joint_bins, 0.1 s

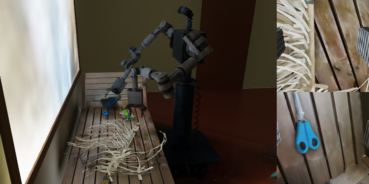R joints -48 83 40 -83 15 70 -9, 554 -124 152, 56 8 -82, 82 -21 53, 78. L joints 38 56 -28 -104 -72 75 38, 371 297 199, -6 -16 -99, -94 34 0, 71. Camera 509 1777 909, -10 -93 -34, -99 10 0

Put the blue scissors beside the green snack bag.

124 131 147 140 135 126 111 248 128 128 128 128 128 128 128 222
